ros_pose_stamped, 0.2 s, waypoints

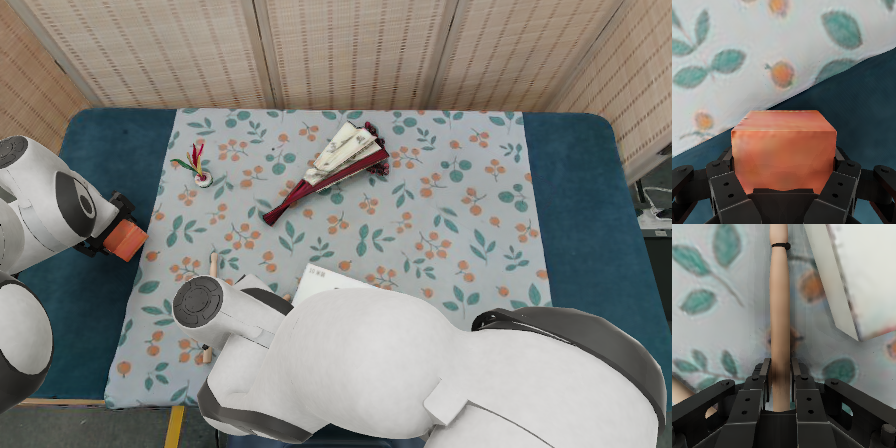R 314 190 20, -1 1 -100, -63 -77 0, 15. L 522 494 44, 0 -1 -100, -87 49 0, 68. Camera 205 1 864, 40 2 -92, 2 -100 -1
right_pose: {position: {x: 0.3138, y: 0.1903, z: 0.0201}, orientation: {x: -0.942, y: 0.336, z: 0.006, w: 0.002}}
right_gripper: {position: 0.0155}
left_pose: {position: {x: 0.5223, y: 0.4935, z: 0.0444}, orientation: {x: 0.507, y: -0.862, z: 0.004, w: 0.002}}
left_gripper: {position: 0.0679}

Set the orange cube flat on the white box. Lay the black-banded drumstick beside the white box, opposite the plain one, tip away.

right_pose: {position: {x: 0.3139, y: 0.1873, z: 0.0183}, orientation: {x: -0.940, y: 0.340, z: 0.004, w: -0.001}}
right_gripper: {position: 0.0000}
left_pose: {position: {x: 0.5248, y: 0.4945, z: 0.0404}, orientation: {x: 0.504, y: -0.863, z: 0.004, w: 0.003}}
left_gripper: {position: 0.0278}
